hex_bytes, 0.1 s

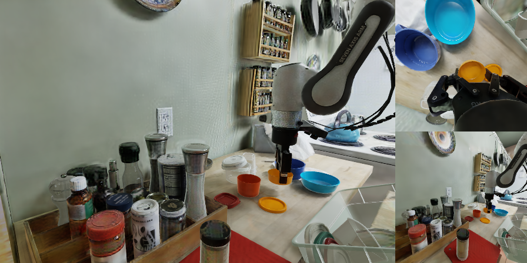R 271 278 644, 2 100 1, -22 1 -98, 76. Camera 332, 0 20 98, 100 -1 0

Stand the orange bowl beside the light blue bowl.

80A7C68208018047D497E
